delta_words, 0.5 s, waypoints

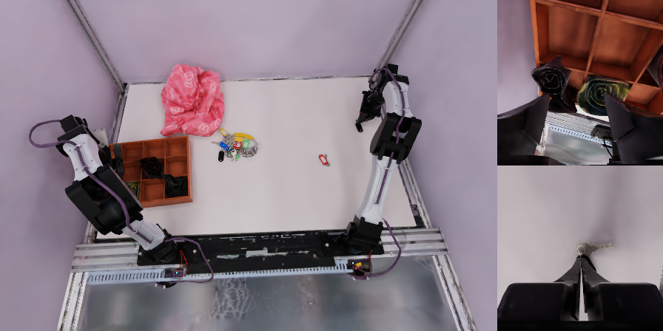R 459 923 701, -8 95 29, 96 16 -24, 3. L -477 838 394, -20 97 15, 94 15 31, 79. Camera 947, 0 89 47, 100 0 0

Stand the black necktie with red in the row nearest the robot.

R right 0 close 3 L right 121 up 2 away 66 tipaway 6 ccw 19 tipright 6 open 9
